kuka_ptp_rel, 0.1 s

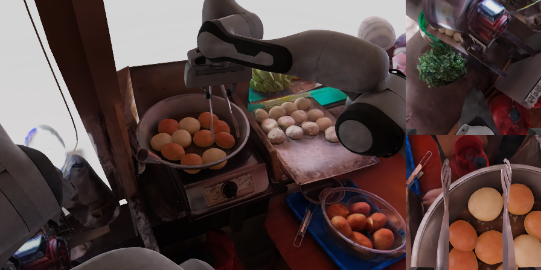R joints 29 37 1 -60 3 91 -105, 610 58 353, -14 0 -99, 0 100 0, 57. L joints 32 -59 15 -153 13 95 35, 154 512 408, 0 -1 -100, 75 -66 0, 78. Camera -242 279 983, 72 -15 -67, -20 -98 0

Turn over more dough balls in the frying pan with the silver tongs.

R: PTP_REL {A1 -0.05, A2 -0.15, A3 -0.05, A4 -0.13, A5 0.15, A6 -0.03, A7 0.43}
R: GRIP(56.1)
